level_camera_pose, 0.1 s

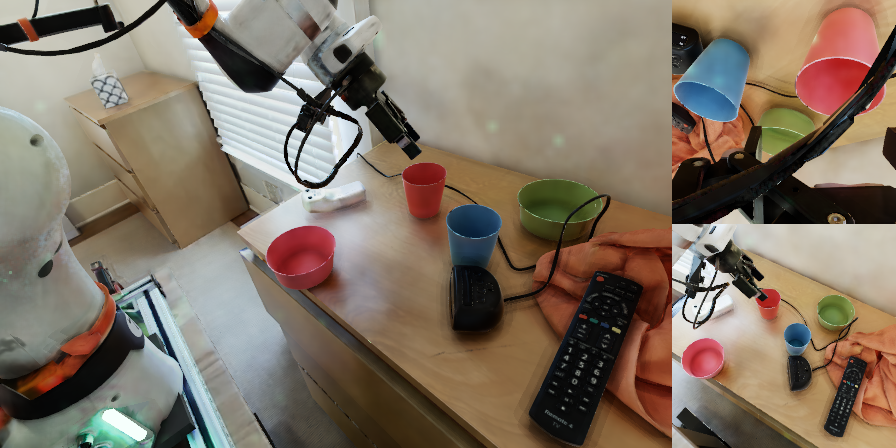R 82 303 561, 55 79 -26, 13 23 96, 88. Camera 441, -11 61 78, 98 18 0
R521576390555579474513523596088

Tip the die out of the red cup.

R518579399561576481513514598088
